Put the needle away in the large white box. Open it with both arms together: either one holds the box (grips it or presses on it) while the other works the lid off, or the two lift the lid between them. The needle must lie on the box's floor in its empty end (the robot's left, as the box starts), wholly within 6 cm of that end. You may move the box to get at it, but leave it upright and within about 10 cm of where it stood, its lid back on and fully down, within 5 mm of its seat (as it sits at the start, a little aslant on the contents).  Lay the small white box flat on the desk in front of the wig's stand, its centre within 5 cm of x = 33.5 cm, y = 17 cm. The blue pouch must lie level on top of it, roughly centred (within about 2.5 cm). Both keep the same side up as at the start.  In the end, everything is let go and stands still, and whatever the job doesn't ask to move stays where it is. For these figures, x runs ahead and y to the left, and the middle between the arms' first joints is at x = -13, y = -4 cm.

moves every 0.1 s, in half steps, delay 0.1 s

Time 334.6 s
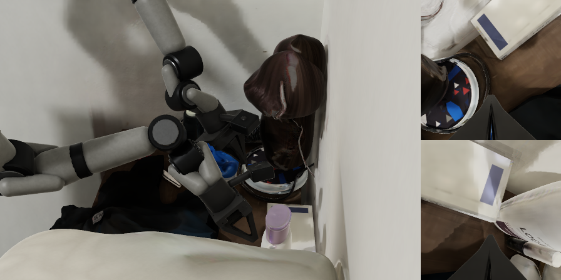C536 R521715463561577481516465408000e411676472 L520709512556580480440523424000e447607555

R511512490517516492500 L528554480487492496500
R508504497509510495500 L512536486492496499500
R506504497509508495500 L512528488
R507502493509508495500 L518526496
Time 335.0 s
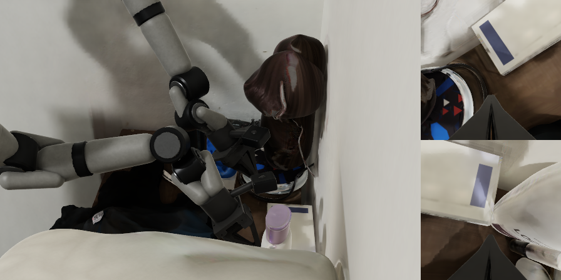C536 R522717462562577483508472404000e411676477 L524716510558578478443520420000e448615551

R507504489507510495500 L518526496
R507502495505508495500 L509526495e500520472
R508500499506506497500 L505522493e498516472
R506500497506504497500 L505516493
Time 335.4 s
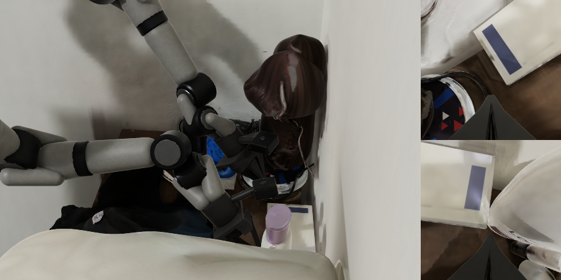C536 R523718460563576483501478403000e411675479 L529720510558578478443520421000e448620546

R506498497504504497500 L505512493
R506496497502504498500 L504516497
R506498497504504497500 L502516498
R505498495503504495500 L501514496
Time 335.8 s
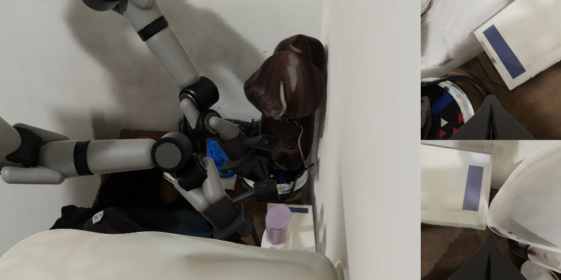C536 R523719460563576484499480402000e412675480 L531722510559578477443520420000e448622544

R505498495 L501512494
R504498497 L499510496
R504496499e503500492 L495508497
R504496499 L496506499
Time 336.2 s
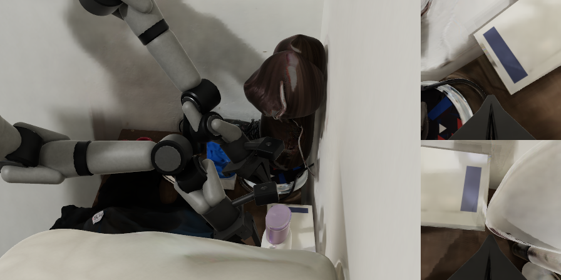C536 R523719460564575484498481402000e412675481 L531722509559577477443519420000e448623542

R501496494 L496504499
R503492495 L496506499
R503492495 L496506499
R501496496 L496504499
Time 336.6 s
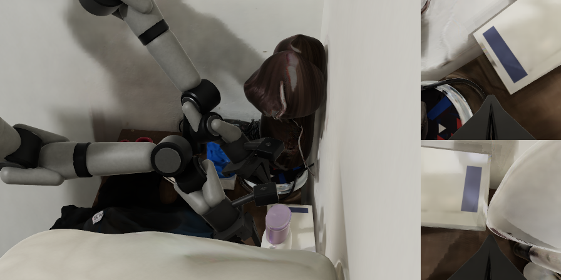C536 R524720460564575484497481402000e412675480 L531723509559577477443519420000e448623542

hold
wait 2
R512504496 L504508497503500506500
R521508491 L508516497505500509500
R521512493 L509520491506500511500
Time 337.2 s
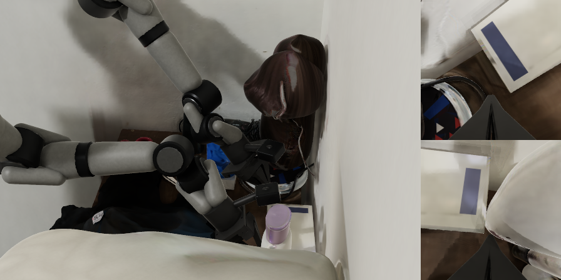C536 R525721458563576483497480402000e413674479 L532724510556580479443519420000e448625539

R520508501 L502526486506500513500
R514512502 L500522484503500508500
R508516501 L496518484
R505516507 L495514491
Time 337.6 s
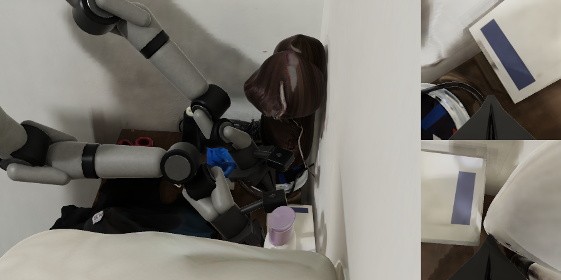C536 R527723457563575483498480402000e416672479 L533728508552583481441518421000e447629532

R504512514 L497510496
R505506522e503498494 L501504494
R505502522e503498494 L498502486
R504502516 L496500486
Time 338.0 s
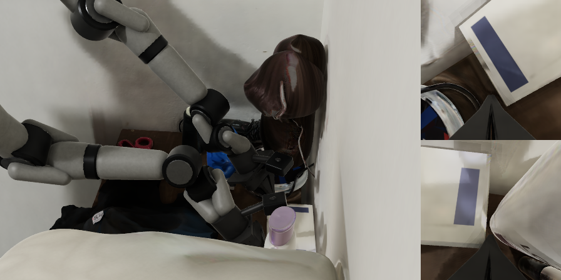C536 R528725459564575483496481402000e416672479 L533729508552583481442519421000e446630531

R502504512 L496500484
R502504514 L498500482
R500506516 L497498478
R500506518 L496498474
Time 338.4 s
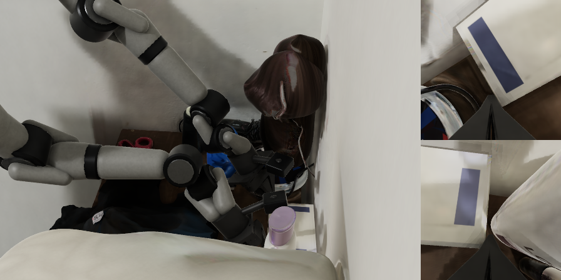C536 R528725459563575481496479402000e417672479 L533729507552584482442519421000e446631530

R503504522 L496500472
R503502522 L494500473
R503502522e501500494 L492500473
R503502522e501500492 L492500475
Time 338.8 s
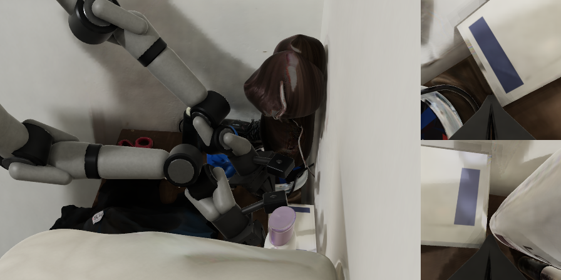C536 R528725459564575480495478403000e417672478 L533729507552584484443520420000e445631528

R503506522506496501500 L492500475
R503504522506496501500 L492500475
R501504522506496501500 L494500475
R503502522506496499500 L495500477
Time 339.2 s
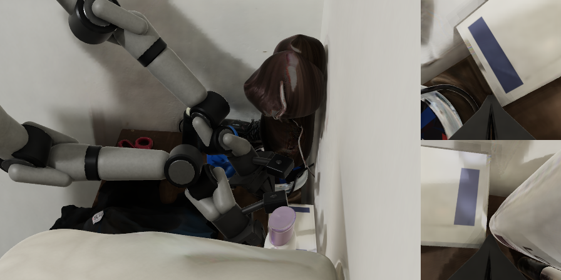C536 R528725459563575480495478403000e417672477 L533729507552584484443521421000e445631529

R503502522506496499500 L492500475
R503502520 L493500477
R503502520 L493500477
R503502520 L495500477
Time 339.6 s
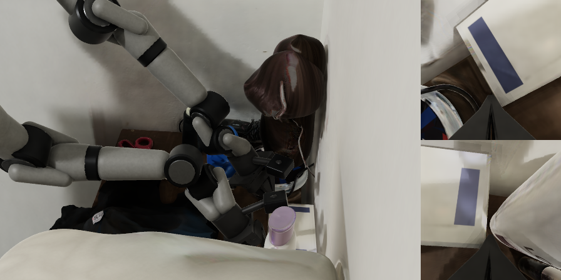C536 R528725459563575480495479402000e417672477 L533729507552584484443521421000e445631529

R503502520 L493500477
R503502520 L495500477
R503502520 L495500477
R503502520 L495500477
R503502520 L494500475
R503502520 L495500477
R503502520 L493500477
R501494520 L493494477
R501488520 L491486477
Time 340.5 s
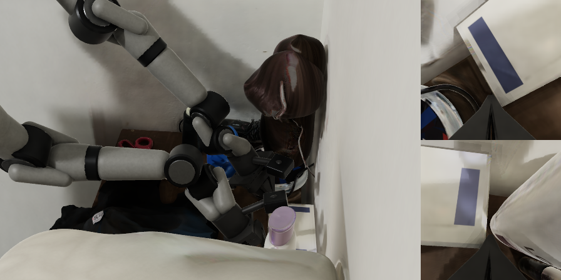C536 R528724459563575481495479402000e416672478 L533729507552584484443521421000e446630530

R491490525 L481490482497502506500
R482496531 L476492489497502510500
R475506536 L475492491497502510500
R472510534 L475494491497502510500
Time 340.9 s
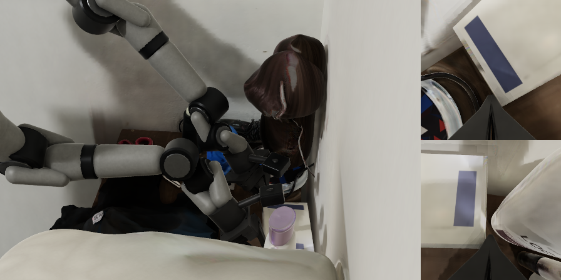C536 R525722461564574481495479402000e413674478 L528729509547587485442517420000e447627533

R472510532503490504500 L475494491499502510500
R472508530501484508500 L474492489500502512500
R476508528498472512500 L476492487498502512500
R477508525496464515500 L480494485496502513500
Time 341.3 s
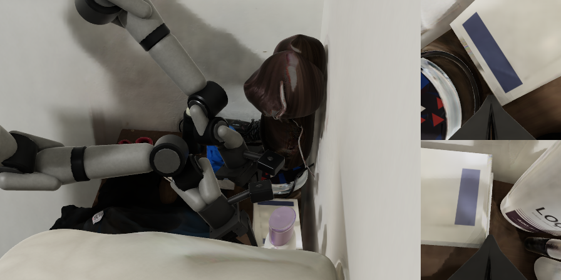C536 R521722464562576484502477403000e410676476 L524728511541591488441515420000e448624536

R481502521494462515500 L479494483496502513500
R483498521494462515500 L477494481496502513500
R485498522494460515500 L477496483496502513500
R483500523496460515500 L480496485496502513500
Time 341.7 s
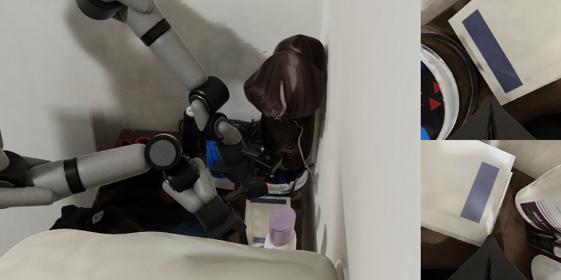C536 R516723466555583494531473409000e409676461 L520728513532594489441511420000e448622537

R481500521496462515500 L477496483496502513500
R476504519496462517500 L477496481496502513500
R476504519496460517500e514464427 L477496481496502513500
R476504517496462517500 L477496481498500512500
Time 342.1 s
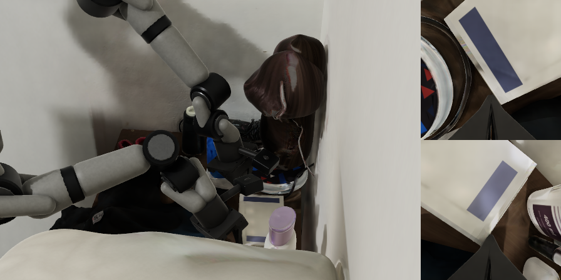C536 R513723466546589502555473421000e412671447 L516728514524597490440507420000e448621537

R478500517496462517500 L477496479498500512500
R480500517496460517500 L477496479496502513500
R487500506499474510500 L488496486493502509500
R495500497503488504500 L499498496495500505500
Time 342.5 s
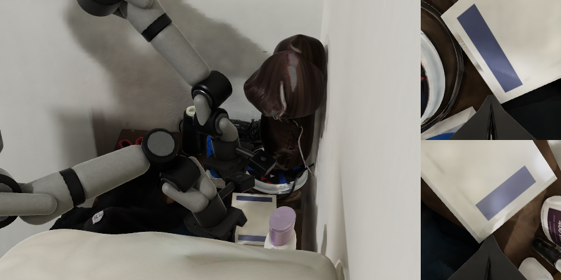C536 R509723466536593506573476436000e414664438 L513728514517598491439503420000e448620537

R499496492 L507492505
R500490488 L512484511
R509480489498494498500 L524478511497500494500
R517472490495488497500 L538470513496500488500
